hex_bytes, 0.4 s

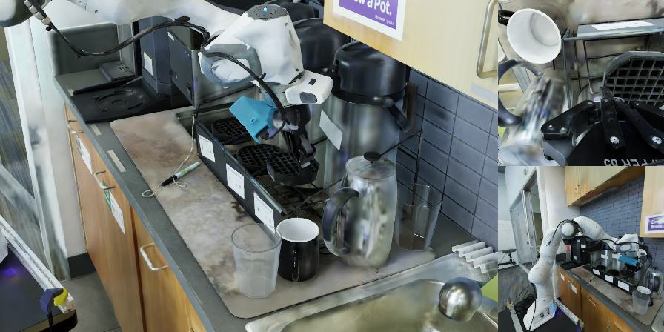R 109 655 1181, 25 97 9, -33 0 94, 1. Camera 973, 0 48 88, 100 1 0

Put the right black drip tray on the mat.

81B80B7F6800800800FF6
